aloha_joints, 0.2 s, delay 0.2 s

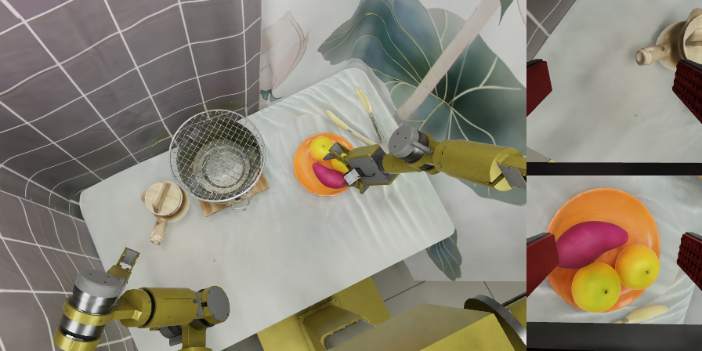R joints -124 -104 -78 112 -113 -16 27, 449 -158 138, 32 30 -90, 87 27 41, 83. L joints 22 107 64 104 -131 137 3, 410 430 262, 30 1 -95, 63 -75 19, 83. Camera 267 141 1246, 22 -10 -97, -42 -91 0
[0.392, 1.871, 1.118, 1.808, -2.293, 2.385, 0.059, 1.00, -2.171, -1.819, -1.356, 1.960, -1.978, -0.278, 0.470, 1.00]

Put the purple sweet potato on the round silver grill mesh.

[0.392, 1.871, 1.118, 1.808, -2.293, 2.385, 0.059, 1.00, -2.305, -1.783, -1.132, 1.963, -1.950, 0.137, 0.892, 1.00]
